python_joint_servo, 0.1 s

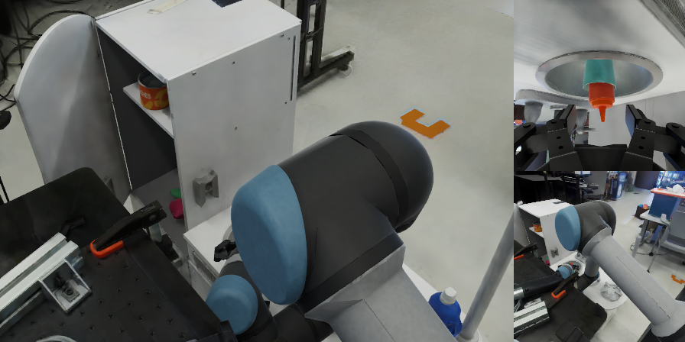R joints -177 -24 104 -216 -128 -149, 666 10 54, 59 -60 -54, 71 70 0, 53. Camera 118 403 914, 58 -41 -70, -58 -81 0
arm.servo_j([-3.097, -0.419, 1.812, -3.769, -2.242, -2.603])
arm.gripper.move(0.053)

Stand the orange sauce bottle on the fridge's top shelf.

arm.servo_j([-3.115, -0.385, 1.772, -3.769, -2.229, -2.618])
